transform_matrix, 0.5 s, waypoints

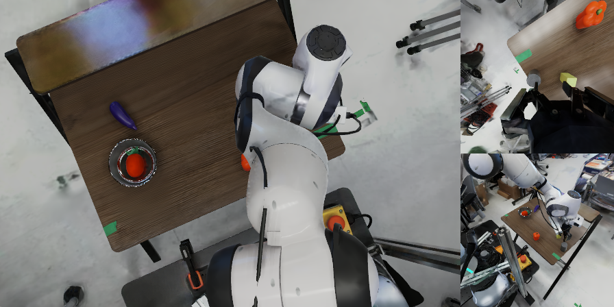R 586 -240 97, -1 1 -100, 42 91 1, 64. Camera 370 19 1317, 12 -5 -99, -37 -93 0
matrix: -0.906 0.424 -0.007 0.586 0.424 0.906 0.010 -0.240 0.011 0.006 -1.000 0.097; gripper: 0.064

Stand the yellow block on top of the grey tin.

matrix: -0.898 0.441 -0.010 0.617 0.441 0.898 0.003 -0.190 0.010 -0.002 -1.000 0.096; gripper: 0.065
